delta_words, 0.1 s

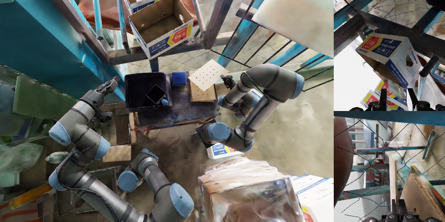R 405 1184 485, -55 38 75, 23 93 -30, 4. L -227 705 275, 42 43 80, -76 65 5, 30. Camera 1886, 0 98 19, 100 0 0

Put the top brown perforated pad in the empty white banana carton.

R left 7 up 10 near 1 tipnear 1 ccw 1 tipleft 1 close 4 L right 0 close 1
